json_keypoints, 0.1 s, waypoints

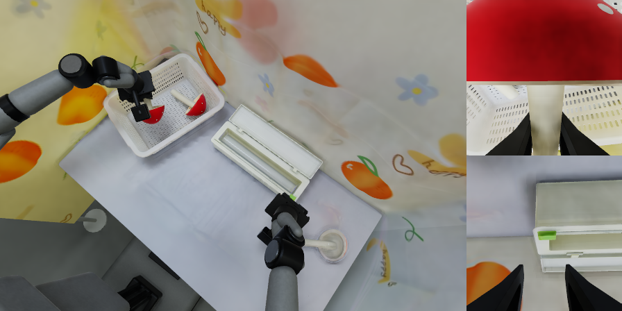R 520 -290 132, 59 -4 -81, 9 100 1, 35. L 531 268 157, 14 2 -99, -78 62 -10, 21. Camera 347 -201 897, 24 17 -96, 58 -82 0
{"right": {"points": [449.6, -284.8, 228.8, 517.7, -317.6, 131.6, 522.5, -262.4, 132.1]}, "left": {"points": [513.8, 265.4, 275.8, 514.6, 280.8, 155.0, 546.7, 255.0, 159.0]}}

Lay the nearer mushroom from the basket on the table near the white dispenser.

{"right": {"points": [453.0, -287.0, 220.3, 522.1, -318.5, 123.2, 525.1, -262.6, 123.4]}, "left": {"points": [511.3, 264.8, 279.3, 520.5, 274.0, 159.6, 536.0, 261.6, 161.5]}}
